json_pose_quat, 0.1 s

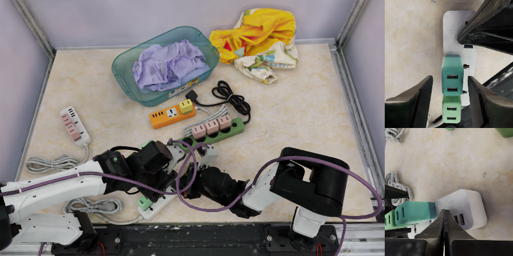R 158 50 47, 54 75 -39, 33 -61 -72, 0. L 136 100 79, 31 -30 -90, -71 -70 -1, 45. Camera -171 -41 951, 50 4 -87, 0 -100 -5
{"right": {"position": [0.158, 0.050, 0.047], "rotation": [0.440, -0.834, -0.021, -0.332], "gripper": 0.000}, "left": {"position": [0.136, 0.100, 0.079], "rotation": [0.083, 0.899, -0.378, 0.206], "gripper": 0.045}}

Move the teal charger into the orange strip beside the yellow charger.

{"right": {"position": [0.163, 0.047, 0.040], "rotation": [0.423, -0.841, -0.019, -0.335]}, "left": {"position": [0.140, 0.092, 0.074], "rotation": [0.092, 0.894, -0.381, 0.217], "gripper": 0.046}}
